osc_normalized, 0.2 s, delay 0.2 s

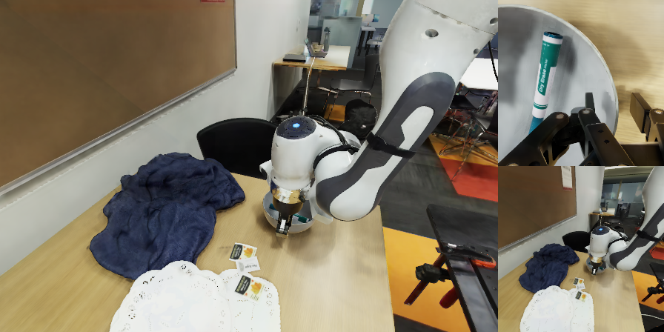R 562 -129 46, 0 -20 -98, -1 98 -20, 40. Camera 513 346 566, 26 -79 -56, -95 -32 1

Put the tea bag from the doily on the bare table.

[-0.003, 0.005, 0.141, 0.000, 0.000, 0.000, 0.08]
